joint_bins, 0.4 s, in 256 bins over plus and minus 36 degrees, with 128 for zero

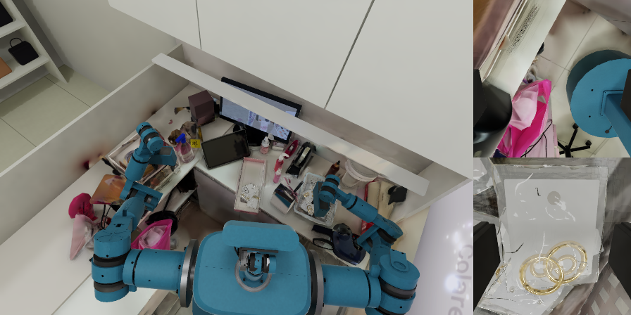R joints 142 -66 27 102 58 -106 -24, 405 -334 53, -2 -3 -100, -100 1 2, 58. L joints -132 -79 114 -114 -42 141 -46, 470 405 230, 4 -3 -100, -2 -100 3, 72. Camera -110 48 1288, 53 2 -85, 8 -100 2

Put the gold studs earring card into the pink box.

129 128 129 130 130 126 129 196 128 128 128 128 128 128 128 255
